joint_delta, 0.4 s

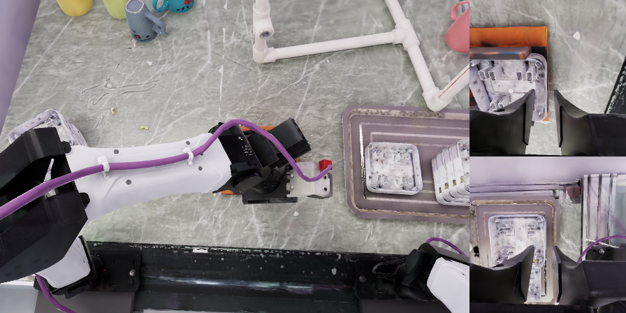R joints -18 62 52 -68 40 70, 149 -442 160, -4 -66 -75, -100 5 0, 30. L joints -62 106 67 -32 8 27, 167 -30 38, 4 -37 -93, -100 1 -4, 30. Camera -2 7 706, 34 3 -94, 3 -100 -2

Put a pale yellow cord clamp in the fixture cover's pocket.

L500495508472499495501
